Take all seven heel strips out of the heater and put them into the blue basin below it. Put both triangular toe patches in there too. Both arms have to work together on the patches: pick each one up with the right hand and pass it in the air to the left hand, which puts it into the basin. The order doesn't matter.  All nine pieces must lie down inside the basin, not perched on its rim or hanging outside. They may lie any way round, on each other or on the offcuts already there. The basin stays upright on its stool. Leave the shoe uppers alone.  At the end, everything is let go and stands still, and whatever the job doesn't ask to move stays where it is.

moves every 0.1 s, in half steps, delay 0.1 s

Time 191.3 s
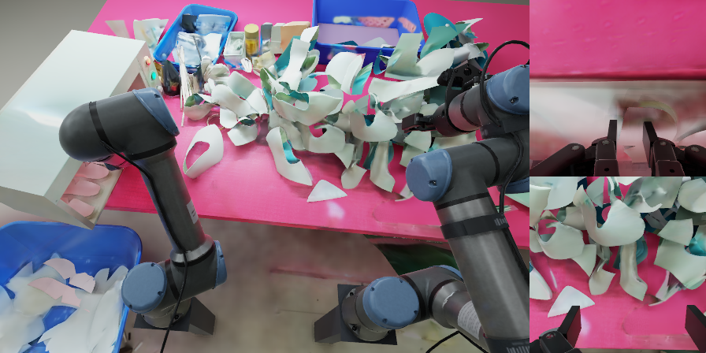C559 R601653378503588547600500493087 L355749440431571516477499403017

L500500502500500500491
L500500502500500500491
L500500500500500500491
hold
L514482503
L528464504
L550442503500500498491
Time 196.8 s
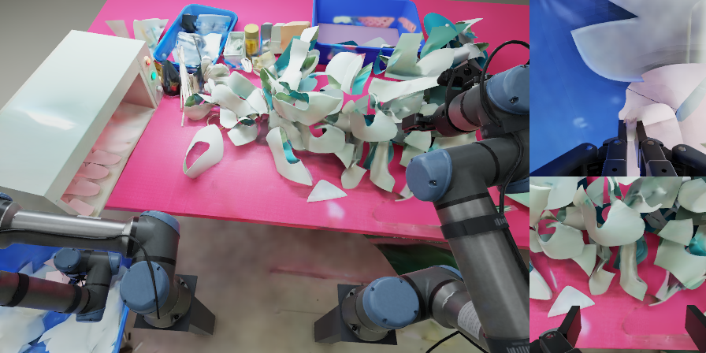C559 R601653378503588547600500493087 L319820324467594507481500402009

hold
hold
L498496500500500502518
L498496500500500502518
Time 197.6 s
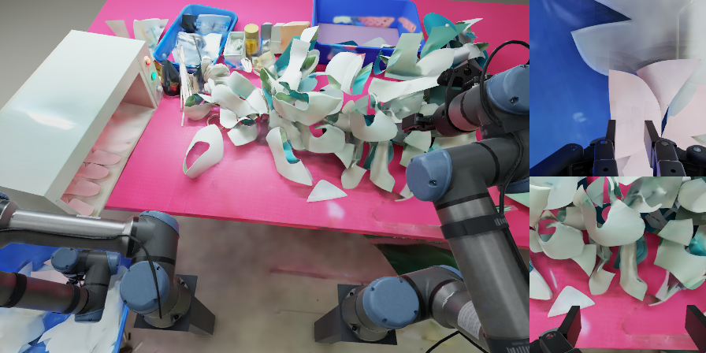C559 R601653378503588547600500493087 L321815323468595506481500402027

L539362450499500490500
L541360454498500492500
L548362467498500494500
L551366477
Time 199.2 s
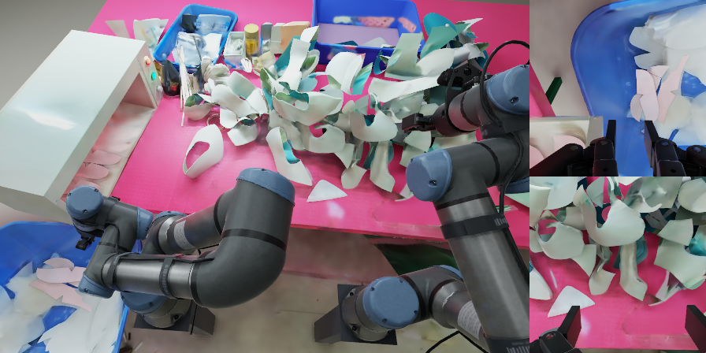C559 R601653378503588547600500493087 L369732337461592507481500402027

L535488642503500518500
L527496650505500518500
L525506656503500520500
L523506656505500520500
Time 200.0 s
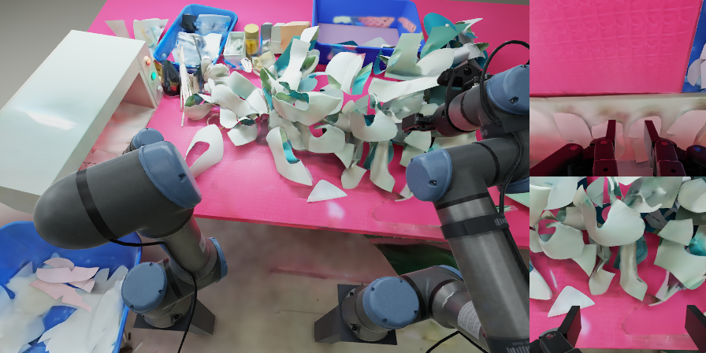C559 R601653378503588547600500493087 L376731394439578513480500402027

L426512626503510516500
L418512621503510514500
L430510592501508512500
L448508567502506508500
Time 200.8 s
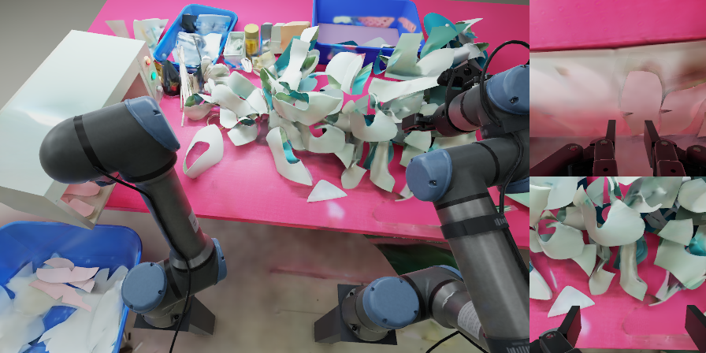C559 R601653378503588547600500493087 L359733420432571519473499404027

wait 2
L488518503
L474536506
L461554512
L457560513
L461550512
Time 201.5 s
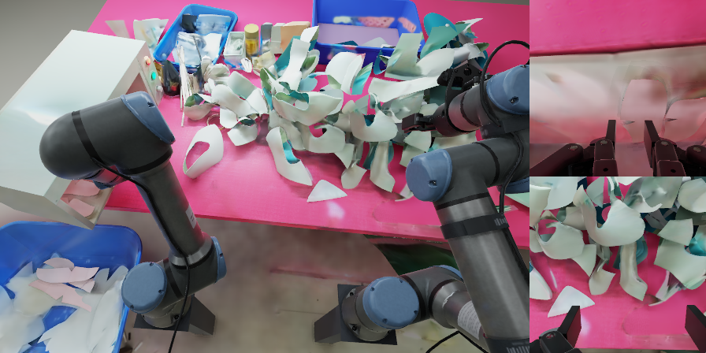C559 R601653378503588547600500493087 L355740421432571519473500404027

L467538508
L478524507
L484522505
L492516502
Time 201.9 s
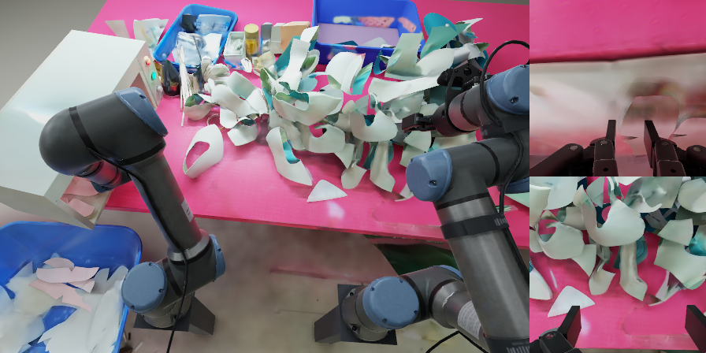C559 R601653378503588547600500493087 L349747423432571519473500404027

L496514500
L500510500500500500474
L500506500500500500473
L500502500500500500476
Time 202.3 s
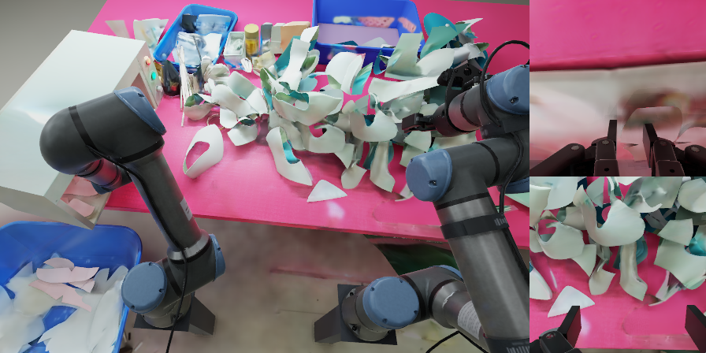C559 R601653378503588547600500493087 L348749423432571519473500404017

L500500500500500500491
L500500500500500500491
L500500500500500500491
L514482503
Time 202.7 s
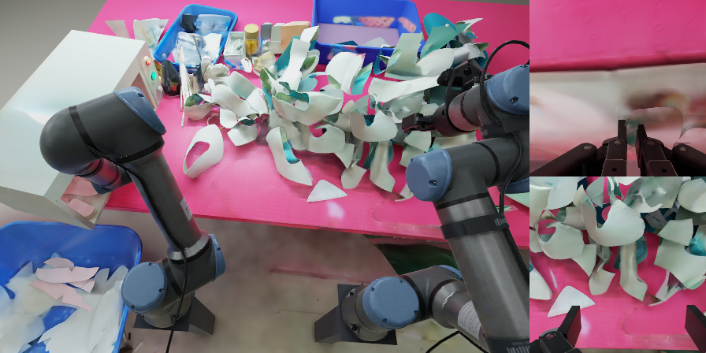C559 R601653378503588547600500493087 L348749423432571519473500404009

L526464504
L550444501
L560440496500498496491
L593430486498496492491
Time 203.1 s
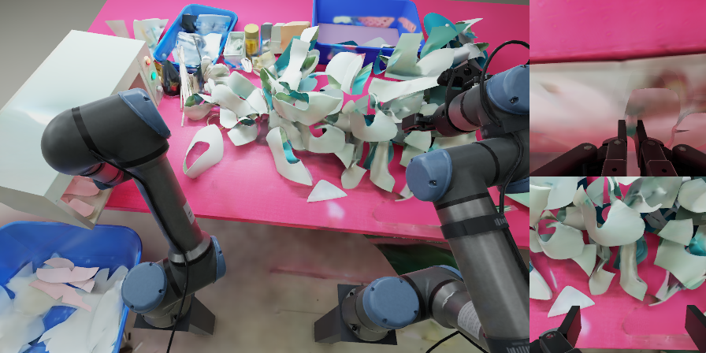C559 R601653378503588547600500493087 L354743424432571519473500404009

L613422479497494488491
L621410461497494486491
L607404448497494484491
L582396429495494480491
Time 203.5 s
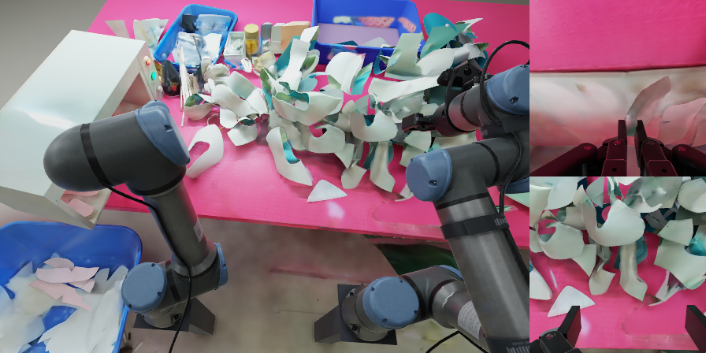C559 R601653378503588547600500493087 L376726417438577515476500403009

L569390420495494476491
L548392403496494474491
L536396396496496474491
L517418379495496478491
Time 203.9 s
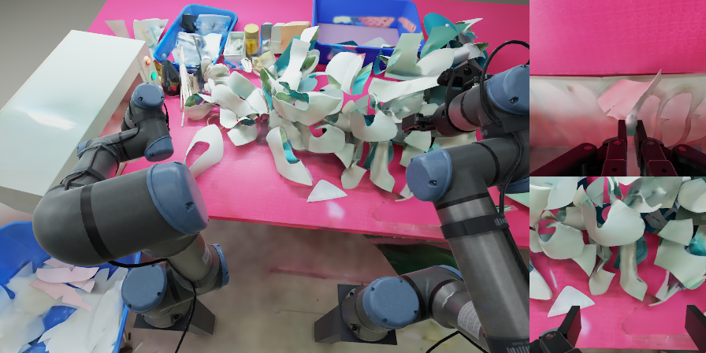C559 R601653378503588547600500493087 L386707401451587510480500402009

L508434372495498480491
L493462357497498484491
L483478351497500486491
L471500344499500488492
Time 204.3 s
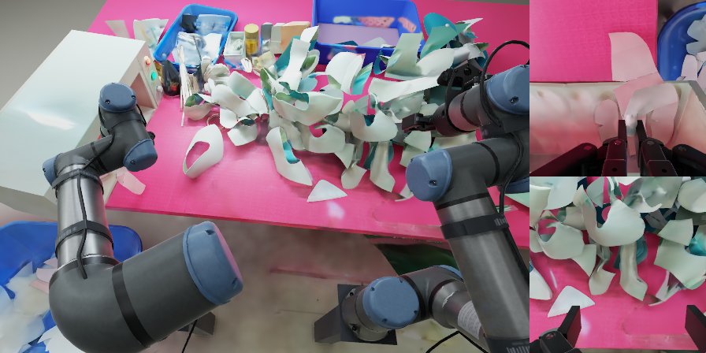C559 R601653378503588547600500493087 L385698376461592507481500402009

L467508348499500490492
L459524351499500488492
L453534357497500488492
L440550364497500488492
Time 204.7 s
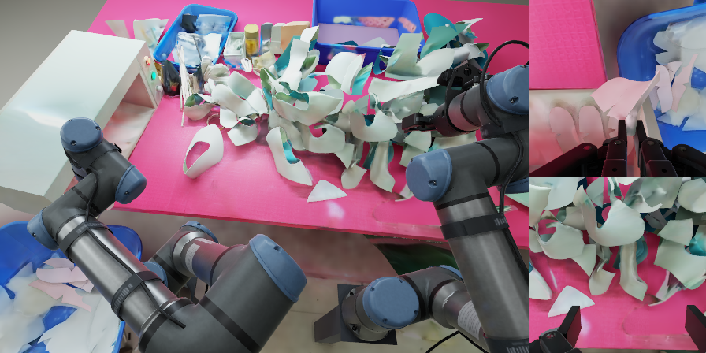C559 R601653378503588547600500493087 L378701349468595506481500402009

L434558370497500490492
L423570387498500492492
L416576401500500492492
L405586420
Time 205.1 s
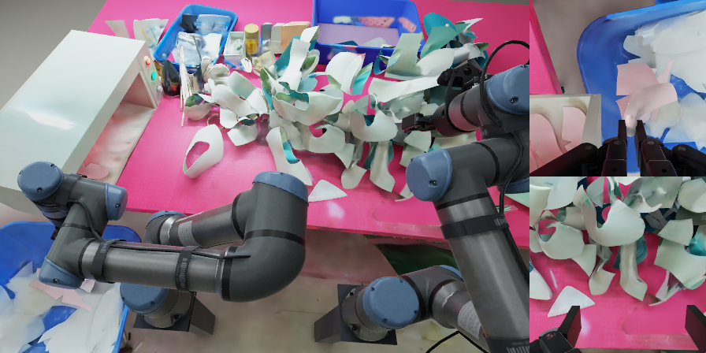C559 R601653378503588547600500493087 L365712327473596505481500402009

L398590432
L389596449500500502492
L384598459
L380602467500500504492
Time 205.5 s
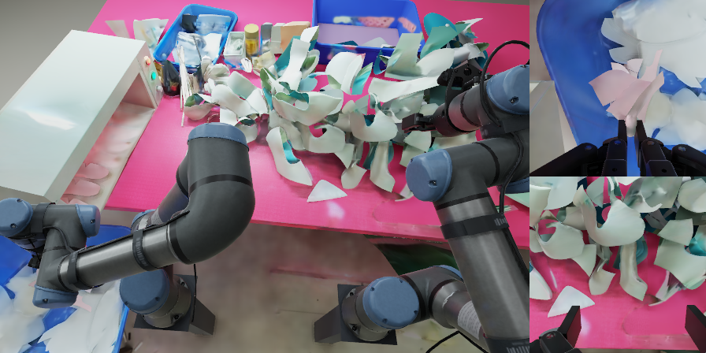C559 R601653378503588547600500493087 L347727317473596505481500402009

L380602469502500504492
L376600468502500506492
L376598468502500506492
L382600469
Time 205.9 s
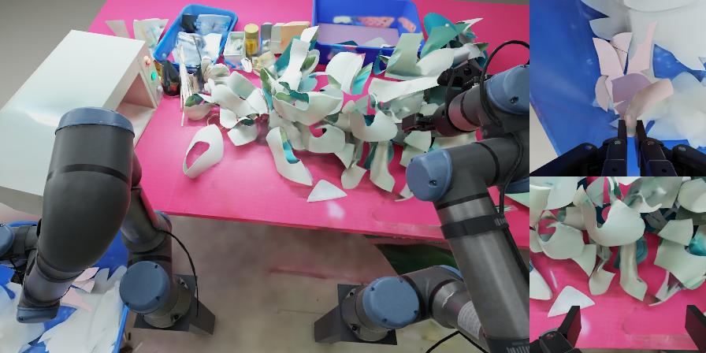C559 R601653378503588547600500493087 L325745312470595506481500402009

L388602469502500506492
L417606473
L443610477
L481612481
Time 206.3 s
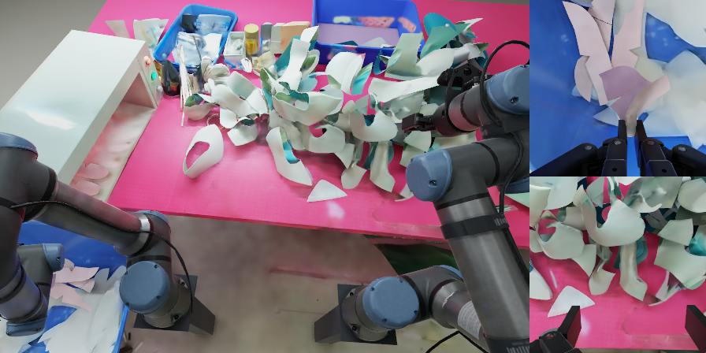C559 R601653378503588547600500493087 L306764306467594506481500402009

L501612482500500502492
L531614484
L547618487
L559622488
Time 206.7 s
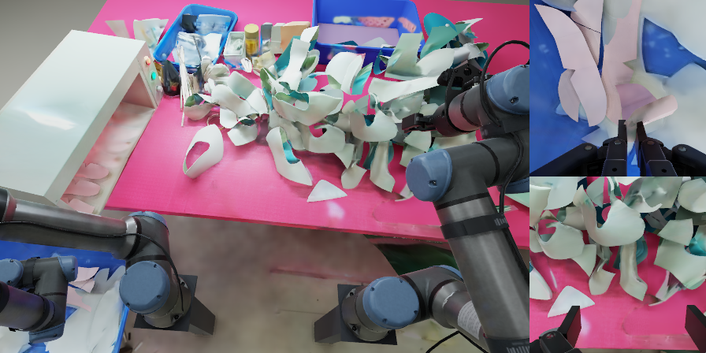C559 R601653378503588547600500493087 L307784303466594506481499402009

L559622488
L561622488
L559620488
L549596491
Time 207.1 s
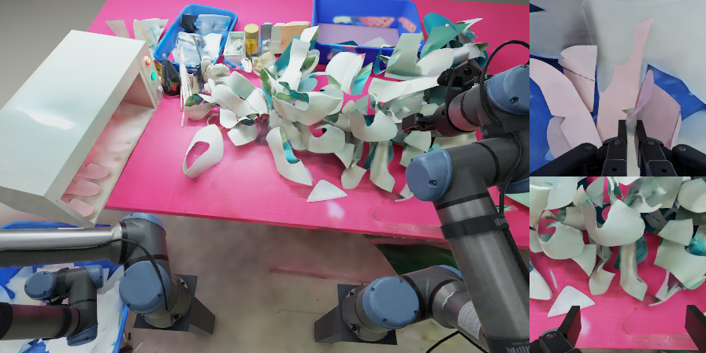C559 R601653378503588547600500493087 L318807300466594506481500402009

L537574492
L518536497
L508516498
hold
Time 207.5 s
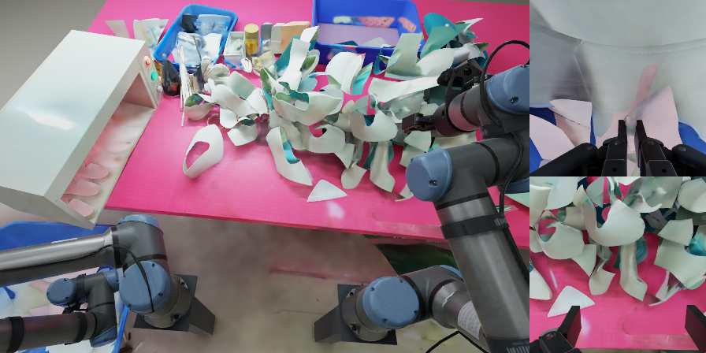C559 R601653378503588547600500493087 L324819299467594506481500402009

hold
hold
L500498500500500500518
L500498500500500500518
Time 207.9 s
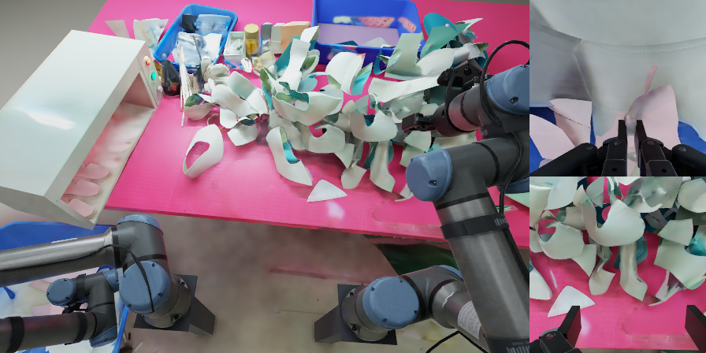C559 R601653378503588547600500493087 L323819299466594506481500402009

L504472504500500498518
L509448509500500496506
L517398517498500492500
L525370522497500488500
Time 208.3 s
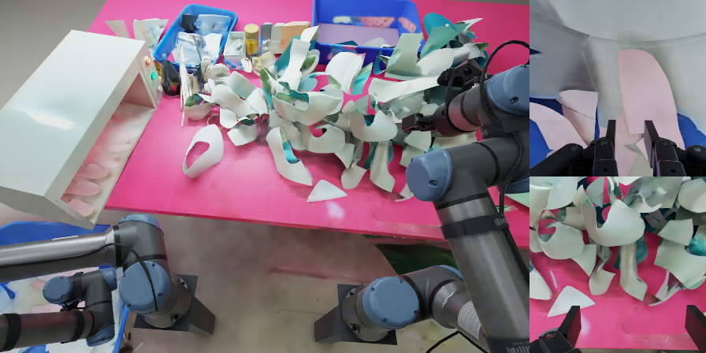C559 R601653378503588547600500493087 L325810301469595506481500402026

L532346528497500488500
L540346531499500490500
L550352537
L558356540
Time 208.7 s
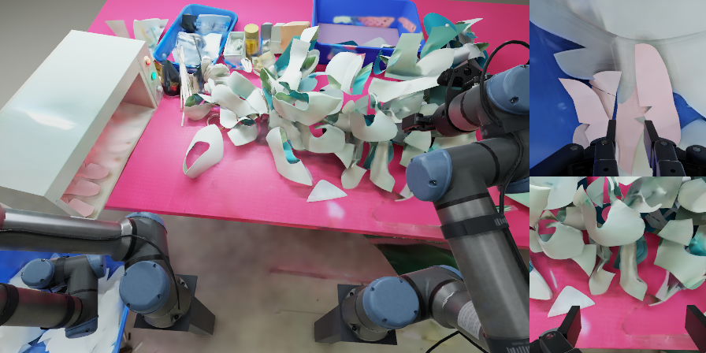C559 R601653378503588547600500493087 L331786306475597505481501402026

L567364546
L575366549500500504500
L585374555500500508500
L593380558501500512500
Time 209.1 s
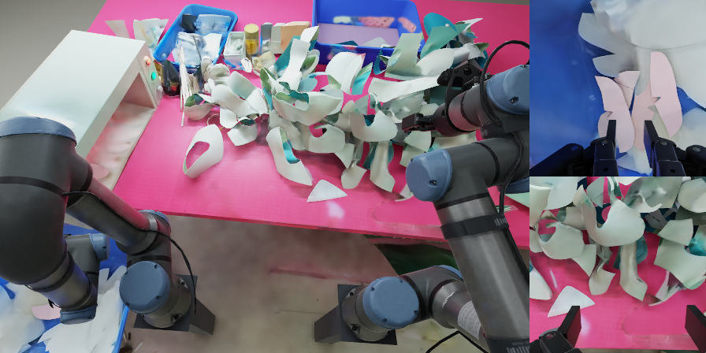C559 R601653378503588547600500493087 L344761314474597506481501402026

L596388564501500512500
L596392568503500514500
L585408581503500516500
L575418591503500518500
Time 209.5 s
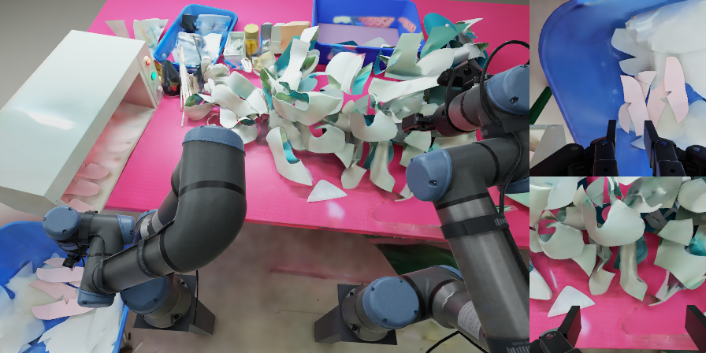C559 R601653378503588547600500493087 L361741326467594507481500402026

L561444612503500520500
L553456623503498522500
L537482645505498524500
L529494656506500526500
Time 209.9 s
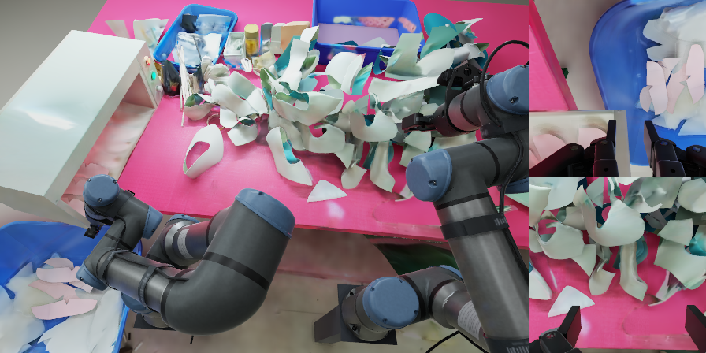C559 R601653378503588547600500493087 L372730347455589508481500402026

L510508661507502524500
L498508658505504524500
L465510648505506522500
L443512643505510520500
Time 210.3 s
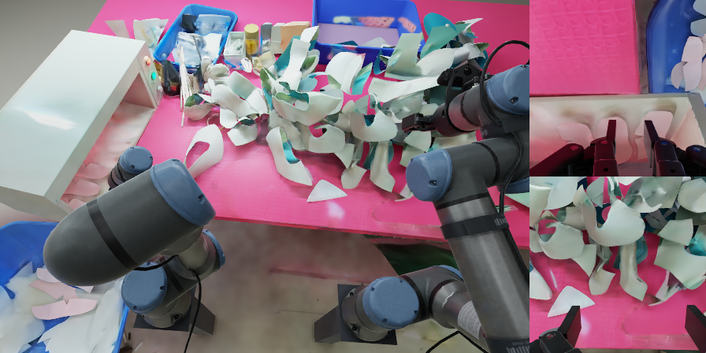C559 R601653378503588547600500493087 L373731375441580512479500402026

L414512631505512518500
L406510625503514516500
L420510593501510512500
L442508569502508508500
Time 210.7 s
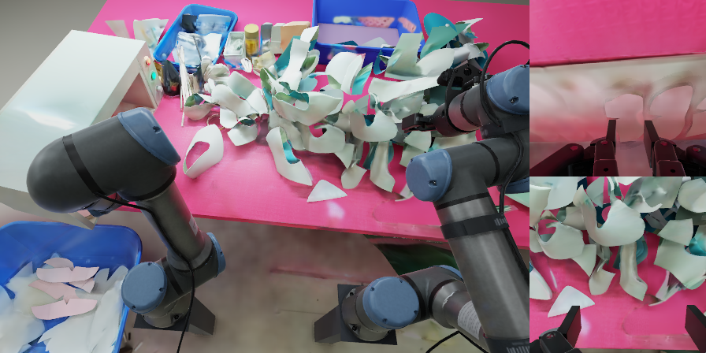C559 R601653378503588547600500493087 L357733401433572520471500404026

L472504532
L487502515
hold
hold
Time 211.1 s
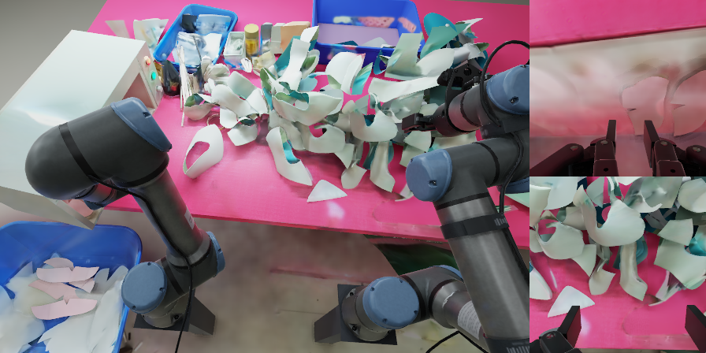C559 R601653378503588547600500493087 L354733405433571521470500405026

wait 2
L488518503
L476536507
L461554512
L455558513
L459550512
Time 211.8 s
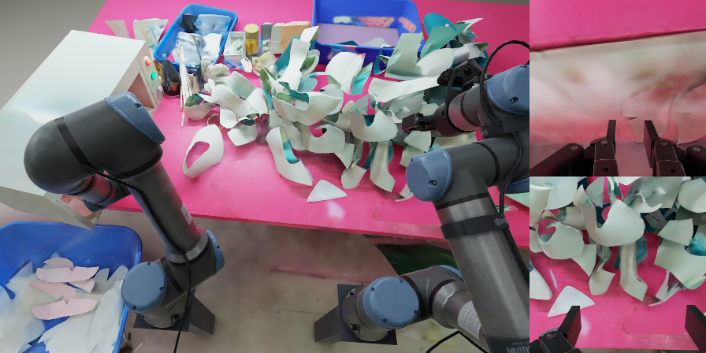C559 R601653378503588547600500493087 L348741407433571521470500405026

L467536510
L480524507
L484520505
L492518502
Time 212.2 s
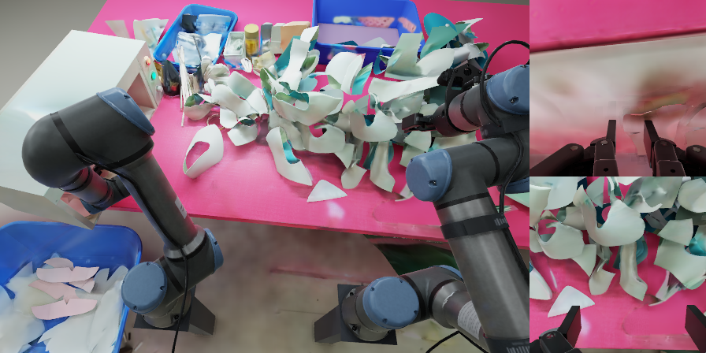C559 R601653378503588547600500493087 L344746408433571521470500405026

L496514502
L498508500500500500474
L498504500500500500474
L500502500500500500476
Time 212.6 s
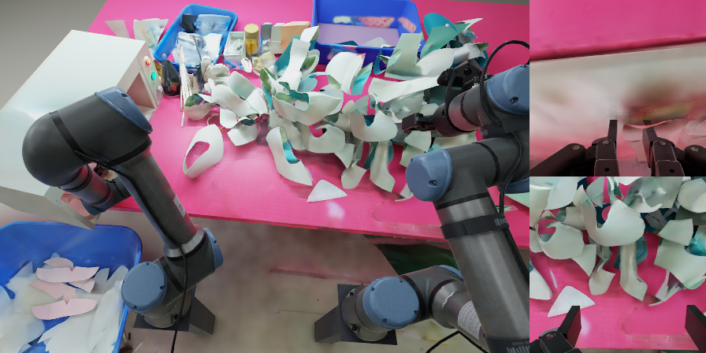C559 R601653378503588547600500493087 L343749409433571521470500405017

L500500502500500500490
L500500502500500500491
L500500500500500500491
hold
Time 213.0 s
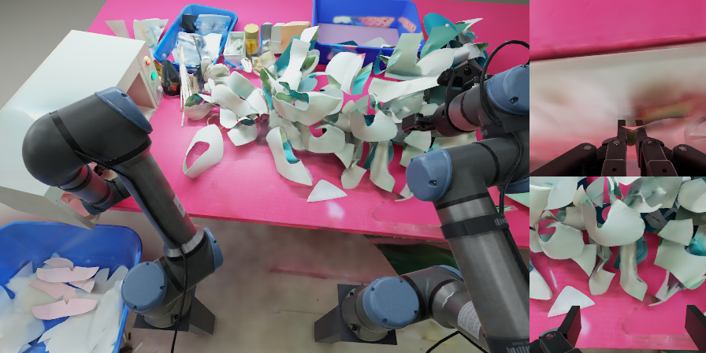C559 R601653378503588547600500493087 L343749409433571521470500405010

L514482501
L526464504
L550446503
L562442498500498498491
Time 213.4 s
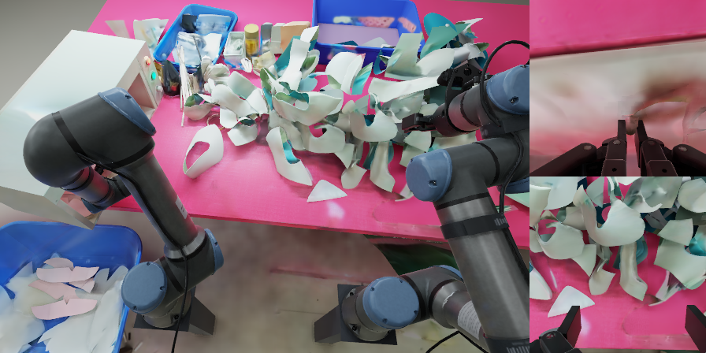C559 R601653378503588547600500493087 L346745409433571521470500405010

L595432486498494494491
L616426477497492490491
L624416463497492486491
L613412455497492484491
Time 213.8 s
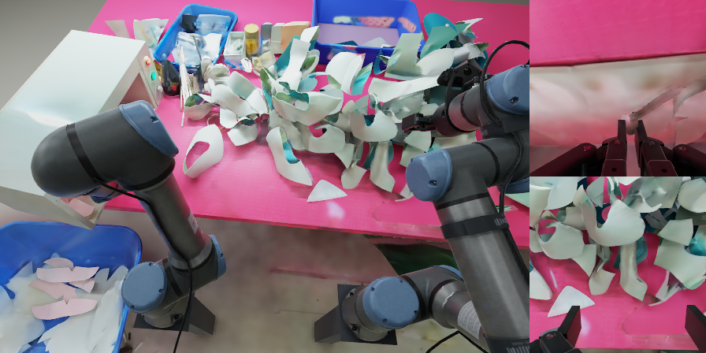C559 R601653378503588547600500493087 L363733406435574518473499404010

L590400435495492480491
L577396425495494478491
L554390409495494476491
L542390400496494474491
